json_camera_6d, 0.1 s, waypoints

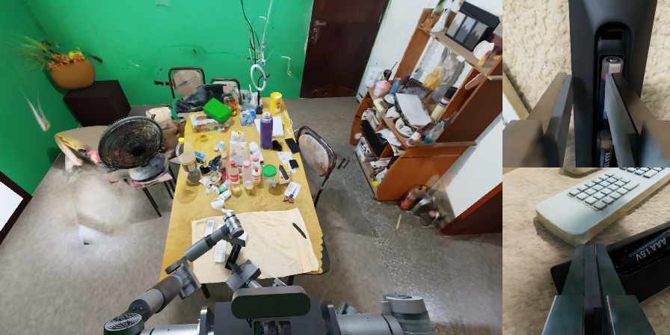R -107 495 1204, -62 -21 76, 72 -53 45, 0. L -90 415 1268, 2 65 76, 94 24 -23, 16. Camera 1266, -2 -66 -75
{"right": {"position": [-0.107, 0.495, 1.204], "rotation": [-0.310, -0.821, -0.479, 0.720, -0.532, 0.446], "gripper": 0.000}, "left": {"position": [-0.090, 0.415, 1.268], "rotation": [0.334, -0.719, 0.610, 0.942, 0.239, -0.234], "gripper": 0.016}}

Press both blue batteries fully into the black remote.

{"right": {"position": [-0.107, 0.495, 1.204], "rotation": [-0.309, -0.822, -0.479, 0.720, -0.531, 0.447], "gripper": 0.000}, "left": {"position": [-0.090, 0.415, 1.268], "rotation": [0.324, -0.715, 0.620, 0.946, 0.232, -0.227], "gripper": 0.016}}
